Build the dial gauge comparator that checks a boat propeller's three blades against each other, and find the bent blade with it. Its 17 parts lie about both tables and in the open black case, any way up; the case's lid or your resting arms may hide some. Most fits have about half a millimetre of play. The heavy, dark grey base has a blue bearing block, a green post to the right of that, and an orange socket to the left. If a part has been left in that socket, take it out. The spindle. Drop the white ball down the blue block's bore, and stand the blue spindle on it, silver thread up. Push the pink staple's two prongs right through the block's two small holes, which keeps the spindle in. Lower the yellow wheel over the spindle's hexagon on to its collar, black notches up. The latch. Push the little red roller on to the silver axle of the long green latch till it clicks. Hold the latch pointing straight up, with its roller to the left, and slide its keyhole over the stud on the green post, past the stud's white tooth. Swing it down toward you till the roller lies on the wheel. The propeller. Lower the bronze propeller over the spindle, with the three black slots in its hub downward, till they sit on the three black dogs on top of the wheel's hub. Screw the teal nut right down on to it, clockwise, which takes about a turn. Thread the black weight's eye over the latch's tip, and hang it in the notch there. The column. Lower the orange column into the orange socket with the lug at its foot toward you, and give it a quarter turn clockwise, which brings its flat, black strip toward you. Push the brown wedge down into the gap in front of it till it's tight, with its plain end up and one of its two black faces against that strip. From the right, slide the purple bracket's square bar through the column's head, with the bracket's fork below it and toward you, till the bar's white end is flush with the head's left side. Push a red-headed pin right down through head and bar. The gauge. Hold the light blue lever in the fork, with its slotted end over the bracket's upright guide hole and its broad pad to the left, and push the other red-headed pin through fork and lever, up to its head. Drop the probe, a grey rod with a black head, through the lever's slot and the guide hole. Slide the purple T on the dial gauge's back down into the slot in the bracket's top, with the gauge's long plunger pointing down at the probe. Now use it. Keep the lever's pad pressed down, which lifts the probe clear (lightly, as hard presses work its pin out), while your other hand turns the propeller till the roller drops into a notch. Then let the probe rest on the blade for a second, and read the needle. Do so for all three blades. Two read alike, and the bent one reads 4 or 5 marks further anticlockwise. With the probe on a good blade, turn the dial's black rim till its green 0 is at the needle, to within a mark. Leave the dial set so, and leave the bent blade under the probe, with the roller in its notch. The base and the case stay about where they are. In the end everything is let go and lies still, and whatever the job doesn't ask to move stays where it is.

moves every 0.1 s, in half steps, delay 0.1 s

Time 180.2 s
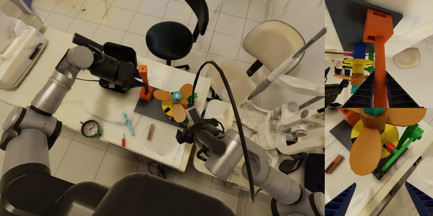C572 R527673289478583551591498542103e592625218 L482665334572570499503499600024e402623277

L499502502498530501490
L499502502498528501490
L499502502499524502490
L499502502501520502490
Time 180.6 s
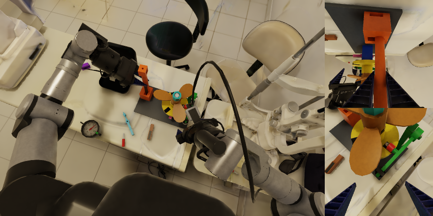C572 R527673289478583551591498542103e592625218 L482665334570570483525499597024e412618285

L499502502501518502490
L499502504500510500490
L499502504
L499502504
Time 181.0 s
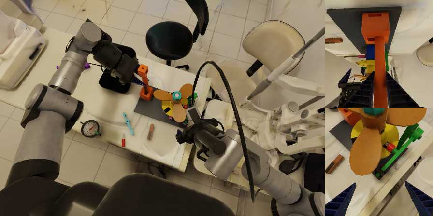C572 R527673289478583551591498542103e592625218 L482665333568569475535500594024e421613289

L499502502
L499502502
L499502504
L499502504
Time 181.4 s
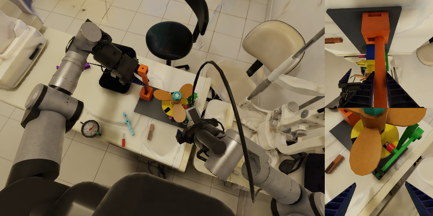C572 R527673289478583551591498542103e592625218 L482665333568569475535500594024e421613289

hold
hold
L499502502501500502514
L499502502501500502513
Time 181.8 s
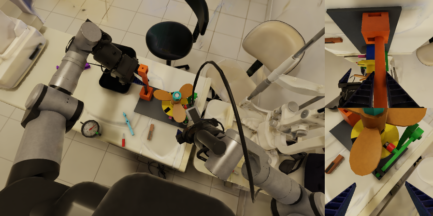C572 R527673289478583551591498542103e592625218 L482665334568569475535500594024e421613289

L499502502501500502511
hold
hold
hold
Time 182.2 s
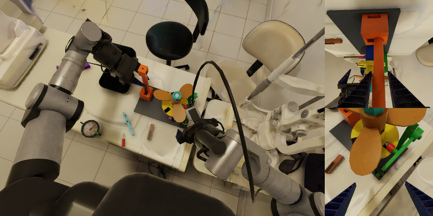C572 R527673289478583551591498542103e592625218 L482666334567570475535500594035e421612290

hold
L475474507
L450450515502502501500
L434446509512510505500
L434460494517518508500
L432472480522528510505
